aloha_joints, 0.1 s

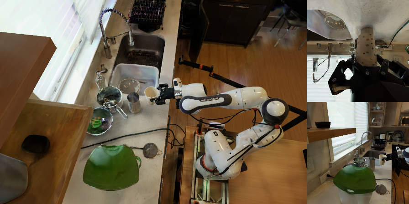R joints 28 -59 -80 -160 -4 185 -63, 428 -315 171, 90 0 -43, 0 100 0, 79. Camera 303 321 1197, 9 -49 -86, -98 -18 0
[0.482, -1.023, -1.395, -2.787, -0.068, 3.231, -1.098, 0.93]

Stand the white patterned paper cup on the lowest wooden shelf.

[0.359, -1.019, -1.176, -2.722, -0.052, 3.023, -0.986, 0.93]
